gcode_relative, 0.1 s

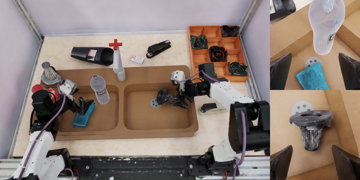R 296 -175 76, 23 75 -62, 96 -26 4, 74. L 277 231 147, 76 -59 -27, -61 -79 -2, 86. Camera -167 -31 964, 49 4 -87, 0 -100 -5

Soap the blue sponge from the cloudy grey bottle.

T1 G91 G1 X0.0 Y0.0 Z0.0 A0.0 B0.0 C0.0 S74.7
T2 G91 G1 X-0.4 Y-3.1 Z-2.2 A-0.2 B0.2 C-0.1 S86.4
